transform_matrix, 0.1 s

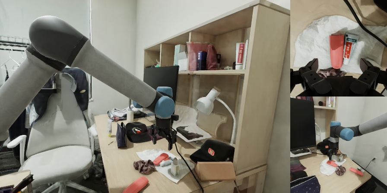R 700 16 90, 0 0 -100, 27 -96 0, 85. Camera 238 -494 445, 56 82 -15, 83 -56 3
matrix: 0.962 0.275 0.003 0.700 0.275 -0.962 0.001 0.016 0.003 0.000 -1.000 0.090; gripper: 0.085

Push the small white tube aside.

matrix: 0.960 0.281 -0.001 0.699 0.281 -0.960 -0.001 0.017 -0.001 0.000 -1.000 0.087
